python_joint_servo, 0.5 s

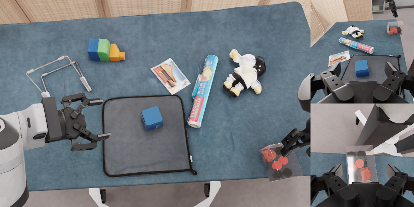R joints -28 -3 -4 -149 -2 118 101, 261 -424 134, -40 21 -89, -1 97 24, 85. L joints -32 -30 41 -167 -67 134 97, 365 127 236, 27 -84 -47, -96 -23 -13, 85. Camera 140 1 872, 38 -2 -93, -5 -100 0
right.servo_j([-0.485, -0.058, -0.074, -2.594, -0.043, 2.064, 1.763])
right.gripper.move(0.085)
left.servo_j([-0.552, -0.515, 0.712, -2.909, -1.171, 2.341, 1.687])
left.gripper.move(0.085)

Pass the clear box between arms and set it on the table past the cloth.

right.servo_j([-0.493, 0.040, -0.091, -2.663, -0.051, 2.224, 1.748])
left.servo_j([-0.551, -0.515, 0.712, -2.909, -1.171, 2.342, 1.687])
